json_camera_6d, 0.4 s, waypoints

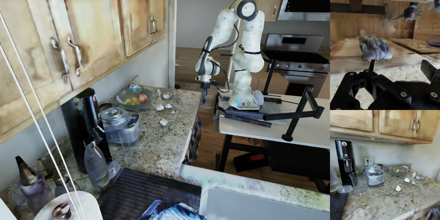R 308 -58 1449, -1 96 27, -25 26 -93, 88. Camera 751, 0 -86 -52
{"arm": {"position": [0.308, -0.058, 1.449], "rotation": [0.969, 0.077, -0.234, -0.246, 0.259, -0.934], "gripper": 0.088}}

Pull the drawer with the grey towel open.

{"arm": {"position": [0.300, -0.049, 1.458], "rotation": [0.974, 0.079, -0.213, -0.226, 0.276, -0.934], "gripper": 0.088}}
